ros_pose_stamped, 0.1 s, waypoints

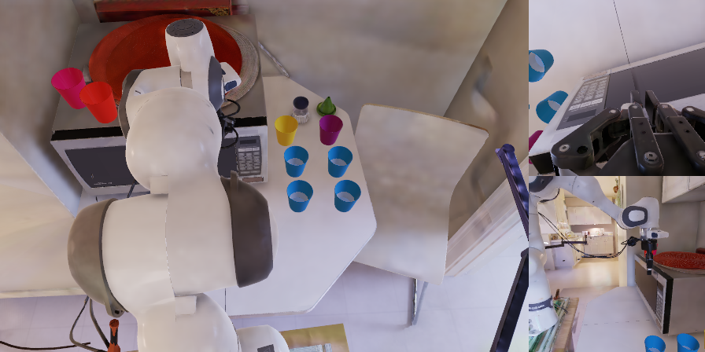R 557 -25 287, 3 -4 -100, 31 95 -3, 12. Camera -96 -73 1093, 54 -7 -84, -13 -99 0
pose: {position: {x: 0.5567, y: -0.0251, z: 0.2865}, orientation: {x: 0.158, y: 0.987, z: -0.017, w: 0.018}}
gripper: {position: 0.0121}

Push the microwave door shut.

pose: {position: {x: 0.4921, y: -0.0263, z: 0.3167}, orientation: {x: 0.151, y: 0.988, z: -0.008, w: 0.042}}
gripper: {position: 0.0534}
